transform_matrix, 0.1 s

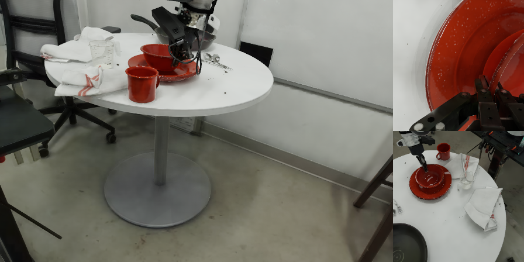R 666 -172 57, 7 39 -92, 18 90 39, 5. Camera 10 -765 342, 69 49 -53, 63 -77 11
matrix: -0.981 0.178 0.074 0.666 0.193 0.902 0.386 -0.172 0.002 0.393 -0.920 0.057; gripper: 0.005

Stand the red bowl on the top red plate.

matrix: -0.982 0.173 0.073 0.670 0.188 0.908 0.375 -0.174 -0.001 0.382 -0.924 0.053; gripper: 0.000
